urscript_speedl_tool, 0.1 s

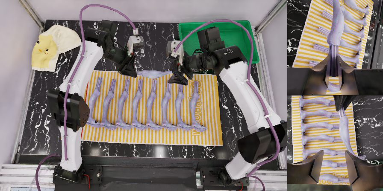R 108 699 310, -80 60 6, 12 7 99, 52. L -30 761 344, 79 59 -14, 20 -47 -86, 16. Camera 911, 1 95 31, 100 -1 0

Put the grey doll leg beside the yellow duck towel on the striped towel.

speedl(in_tool([0.000, -0.003, 0.027, 0.03, -0.01, -0.02]), a=5) # right
rq_move(103) # right
speedl(in_tool([0.009, 0.013, 0.015, -0.10, -0.03, 0.04]), a=5) # left
rq_move(255) # left
